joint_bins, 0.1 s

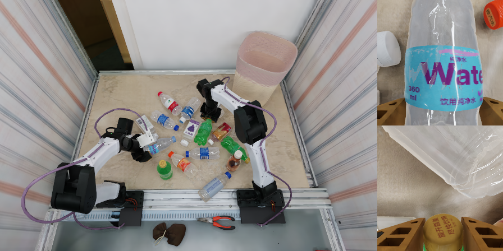R joints 27 132 109 -69 -1 52, 387 -105 46, -3 -2 -100, -42 -90 3, 29. L joints -9 72 33 -34 23 50, 218 204 55, 20 -42 -89, -90 -44 1, 60. Camera -166 0 962, 49 0 -87, -1 -100 -1

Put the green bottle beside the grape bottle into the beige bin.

127 118 127 129 133 128 67 125 126 131 134 133 121 155
